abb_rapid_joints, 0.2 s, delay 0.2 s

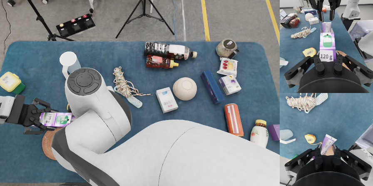R joints 5 4 48 -137 11 148 62, 307 190 181, -3 22 -98, -89 -45 -8, 41. L joints 3 3 35 -148 -38 111 112, 309 343 123, -1 -72 -69, -100 1 0, 52. Camera 160 0 844, 36 1 -93, 5 -100 1
T_ROB_R: MoveAbsJ [5.2,3.7,48.0,-136.7,11.3,147.8,61.6], vmax, fine, tool0;
T_ROB_R: g_MoveTo 41.4;
T_ROB_L: MoveAbsJ [3.1,3.0,35.5,-148.4,-38.5,111.2,112.4], vmax, fine, tool0;
T_ROB_L: g_MoveTo 52.2;

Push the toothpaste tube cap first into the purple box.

T_ROB_R: MoveAbsJ [6.9,-6.9,46.1,-145.4,46.3,154.4,16.9], vmax, fine, tool0;
T_ROB_R: g_MoveTo 42.2;
T_ROB_L: MoveAbsJ [4.5,5.9,35.6,-146.4,-40.2,106.8,114.9], vmax, fine, tool0;
T_ROB_L: g_MoveTo 12.4;
